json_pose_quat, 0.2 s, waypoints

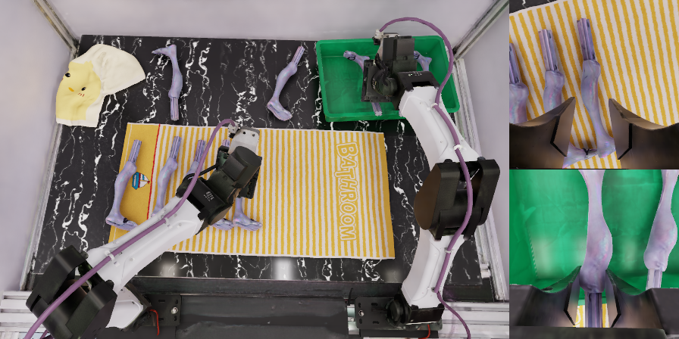R 548 -269 79, 58 -3 -81, 0 -100 4, 30. L 311 71 89, 63 -20 -75, -28 -96 3, 46. Camera 63 40 911, 31 0 -95, 1 -100 1
{"right": {"position": [0.548, -0.269, 0.079], "rotation": [0.019, 0.952, 0.008, 0.304], "gripper": 0.030}, "left": {"position": [0.311, 0.071, 0.089], "rotation": [0.064, 0.928, -0.125, 0.346], "gripper": 0.046}}

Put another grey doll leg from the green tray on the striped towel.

{"right": {"position": [0.550, -0.269, 0.089], "rotation": [0.020, 0.949, 0.008, 0.315], "gripper": 0.000}, "left": {"rotation": [0.063, 0.928, -0.125, 0.346]}}
